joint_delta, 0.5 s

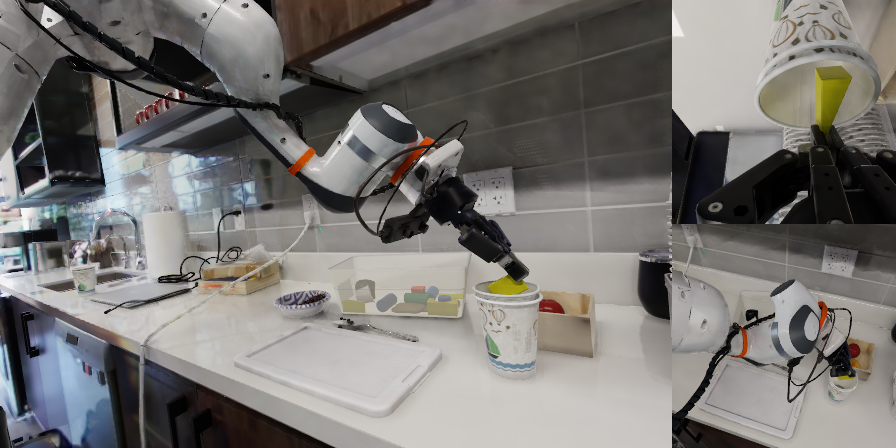R joints 8 24 -41 -114 -38 146 92, 546 -407 150, -2 -62 -78, 100 -2 0, 5. Camera 11 -502 268, 79 61 -5, 61 -79 -11

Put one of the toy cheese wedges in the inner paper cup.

R537532464474436537585495
